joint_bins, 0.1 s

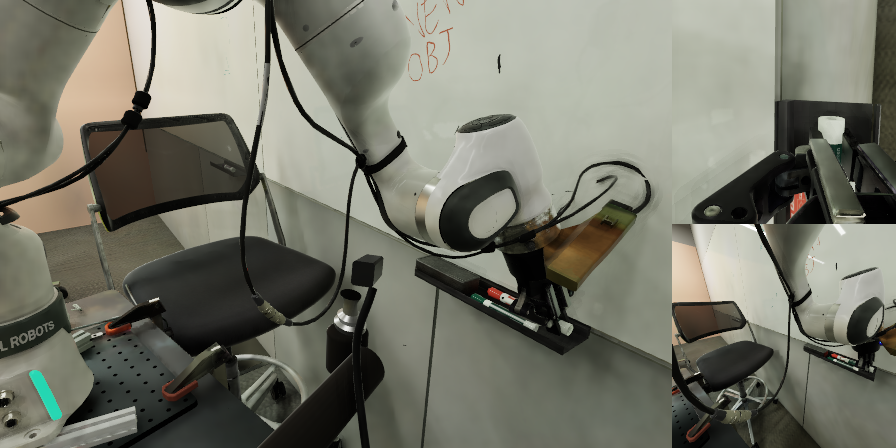R joints -46 41 8 -104 -22 173 -97, 606 -452 38, 38 -27 -89, -89 17 -43, 18. Camera -7 -585 395, 66 67 -35, 71 -70 0

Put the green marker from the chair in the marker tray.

128 128 128 128 128 128 128 0
